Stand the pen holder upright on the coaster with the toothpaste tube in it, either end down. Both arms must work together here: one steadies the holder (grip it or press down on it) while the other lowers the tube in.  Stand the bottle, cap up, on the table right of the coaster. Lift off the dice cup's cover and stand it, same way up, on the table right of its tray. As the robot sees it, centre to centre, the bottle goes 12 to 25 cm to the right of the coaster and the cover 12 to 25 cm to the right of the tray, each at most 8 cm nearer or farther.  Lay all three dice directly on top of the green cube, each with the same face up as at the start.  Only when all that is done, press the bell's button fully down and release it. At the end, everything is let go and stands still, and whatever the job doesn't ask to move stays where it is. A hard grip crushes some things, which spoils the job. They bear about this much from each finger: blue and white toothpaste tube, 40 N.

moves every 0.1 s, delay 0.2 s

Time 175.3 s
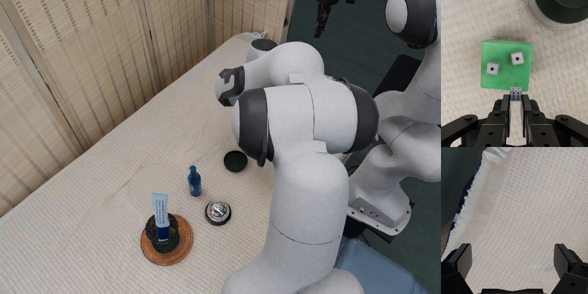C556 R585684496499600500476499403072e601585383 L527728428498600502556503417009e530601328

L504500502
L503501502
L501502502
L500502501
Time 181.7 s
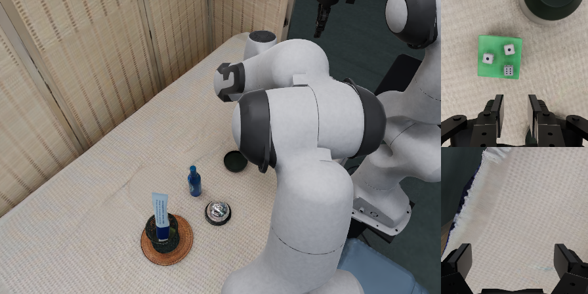C556 R585684496499600500476499403072e601585383 L527721426500600500556500417023e530598323

hold
hold
L496501490500499500478
L492501480500499500478
L484501460500499500481
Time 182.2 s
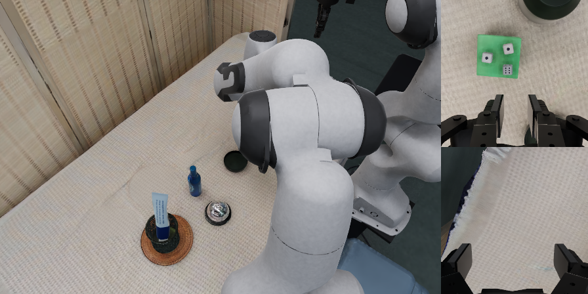C556 R585684496499600500476499403072e601585383 L527721425500600499556499417019e530597322

L477500445501499501490
L472499433
L470498426503499501500
L470497423503499501500
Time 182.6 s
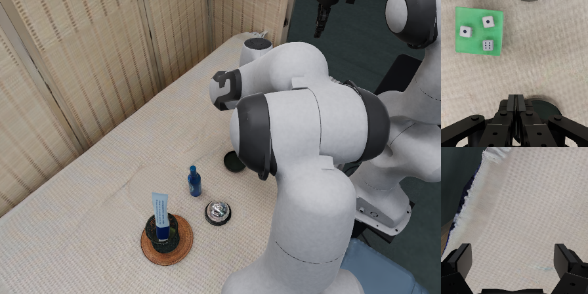C556 R585684496499600500476499403072e601585383 L521722412501600497557497418001e529593316

L471497422504499501499
L472496423504499501499
L472496424504499501499
L472496425504499501499
